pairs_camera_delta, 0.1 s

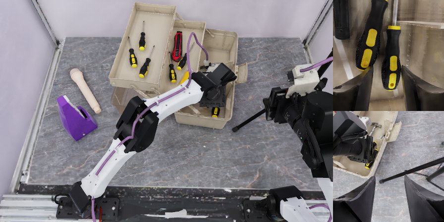R 299 -35 766, -14 -63 76, 99 -15 6, 46. L 184 -27 1066, 28 3 96, 96 4 -28, 40. Camera 962, -3 -50 -87

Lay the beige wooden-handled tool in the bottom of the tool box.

R: position x=+0 y=+0 z=+0 rotation rx=+0.1 ry=+0.0 rz=-0.1 grip=-1 | L: position x=-11 y=-20 z=-70 rotation rx=+0.4 ry=+0.8 rz=-0.2 grip=-1
